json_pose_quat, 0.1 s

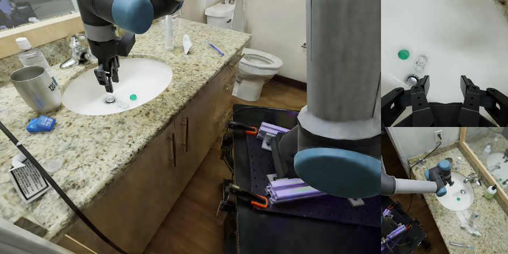R 615 -145 23, 11 -4 -99, -8 100 -5, 49. Camera 297 349 372, 7 -69 -72, -99 -13 4
{"arm": {"position": [0.615, -0.145, 0.023], "rotation": [0.052, -0.039, 0.998, -0.023], "gripper": 0.049}}

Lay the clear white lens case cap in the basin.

{"arm": {"position": [0.607, -0.121, 0.038], "rotation": [0.057, -0.079, 0.995, -0.010]}}
